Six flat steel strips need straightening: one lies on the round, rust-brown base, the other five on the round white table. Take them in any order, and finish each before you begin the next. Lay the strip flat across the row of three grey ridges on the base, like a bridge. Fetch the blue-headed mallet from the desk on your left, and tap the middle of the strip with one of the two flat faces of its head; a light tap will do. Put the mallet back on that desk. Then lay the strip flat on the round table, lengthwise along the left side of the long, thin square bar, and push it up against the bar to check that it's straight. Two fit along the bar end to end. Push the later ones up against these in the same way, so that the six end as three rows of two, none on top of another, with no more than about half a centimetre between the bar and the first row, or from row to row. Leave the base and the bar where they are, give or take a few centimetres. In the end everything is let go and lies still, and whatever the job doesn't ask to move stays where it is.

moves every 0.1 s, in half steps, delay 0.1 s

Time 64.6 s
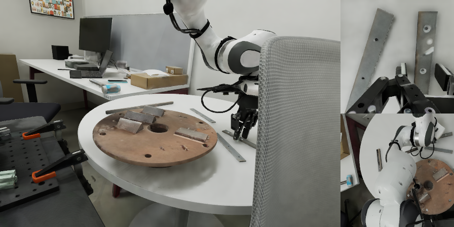C520 R568574402500600499582501557042e467457365

R504502501500498500460
R501502498500498500461
R495504496499498502471
R495504496499498502477
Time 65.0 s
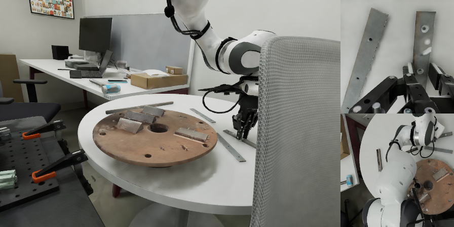C520 R570574403501600500582500557024e467458365

R495504496499498502477
R495504496499498502477
R495504496
R496504494
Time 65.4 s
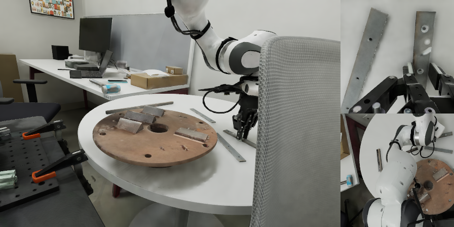C520 R570574403501600500582499557024e467458365

R496504494
R495504496
R495504496
R496504494
R496504494
R495504496
R495504496
R495504496
R495504496
R495504496
R495504496
R495504496
R495504496
R495504496
R495504496
R495480496
R495454496
R495400496
R495344496
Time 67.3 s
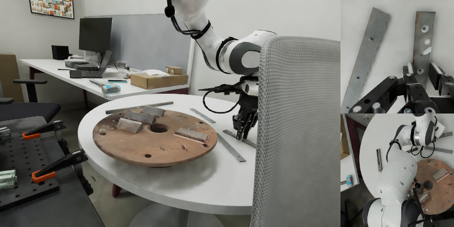C520 R569574402500600500582500558024e467457364

R483312494500492500490
R468300489500484500490
R434336478498464499490
R403378470498450499490
